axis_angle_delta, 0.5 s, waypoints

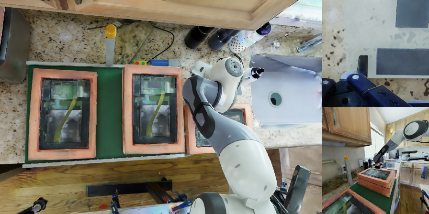R 652 -194 8, -1 1 -100, -99 -12 1, 75. Camera 452 199 934, 13 -25 -96, -4 -97 24

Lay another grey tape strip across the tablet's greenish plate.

position: 0.3 0.0 0.5; rotation: -0.27 -0.96 0.08 0.6; gripper: 1.3
